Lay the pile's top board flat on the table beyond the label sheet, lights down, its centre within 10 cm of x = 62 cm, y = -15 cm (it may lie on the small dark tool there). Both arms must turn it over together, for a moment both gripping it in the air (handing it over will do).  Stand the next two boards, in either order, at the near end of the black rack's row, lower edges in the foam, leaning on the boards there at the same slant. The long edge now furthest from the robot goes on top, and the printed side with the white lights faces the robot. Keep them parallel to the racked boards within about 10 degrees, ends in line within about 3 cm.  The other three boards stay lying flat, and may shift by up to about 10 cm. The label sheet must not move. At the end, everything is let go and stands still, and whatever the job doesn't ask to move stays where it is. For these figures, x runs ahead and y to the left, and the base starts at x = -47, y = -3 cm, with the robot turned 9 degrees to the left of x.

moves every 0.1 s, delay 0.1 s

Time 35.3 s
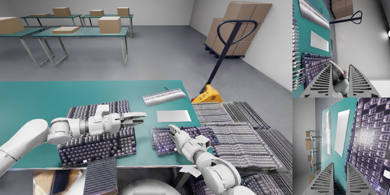C541 R534647347472549582516587453038e567591193 L496615345591522534526404492049e385568246 E500542

R505508457505500500500
R505509457505500500500
R505509457505500501500
R505508458505500501500
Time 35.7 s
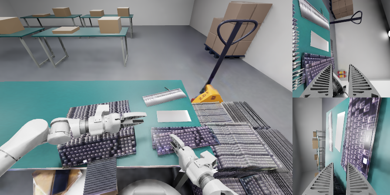C541 R534647334471542586514591461039e568581181 L496615345591522534526404492049e385568246 E500542

R505508458505501501500
R505522472
R502536484e502505504
R501530495e503511509
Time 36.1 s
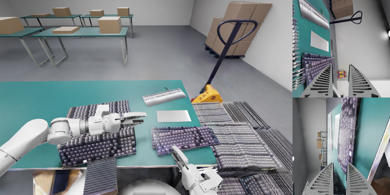C541 R536653319471535589512594467039e568573174 L496615345591522534526404492049e385568246 E500542

R501516504
R500507508
R498502517
R497500522
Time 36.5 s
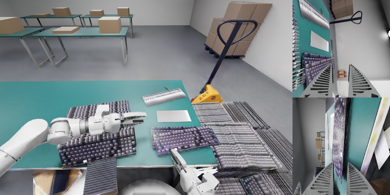C541 R536660320471536589513593466039e569577177 L496615345591522534526404492049e385568246 E500542

R496498522
R496498517
R496499513
R498495506503500502461
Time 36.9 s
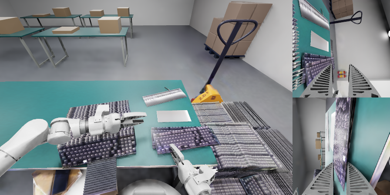C541 R535660327471536589513593467039e568581181 L496615345591522534526404492049e385568246 E500542

R499492501506500503461
R500493498506500503481
R500499498502500502494
R500498499502500502494
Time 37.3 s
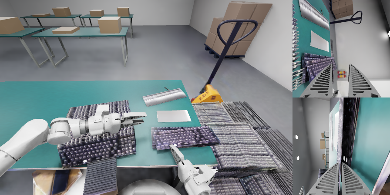C541 R535658328470529591509596473006e568582182 L496615345591522534526404492049e385568246 E500542

R500496499504500502495
R501495498505500503495
R501495498504500503496
R500498499
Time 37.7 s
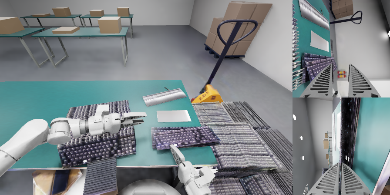C541 R534656328469523592506597478004e568582182 L496615345591522534526404492049e385568246 E500542

hold
hold
hold
R496483495502497501497
R491466489503494502497
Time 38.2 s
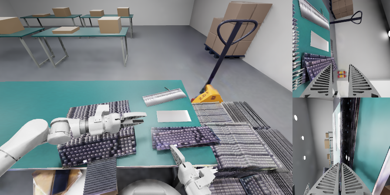C541 R534656327469522593505598479004e568582182 L496615345591522534526404492049e385568246 E500542

R484466478505489504497
R478474470506486506497
R478482468506486506497
R479485469506486505497
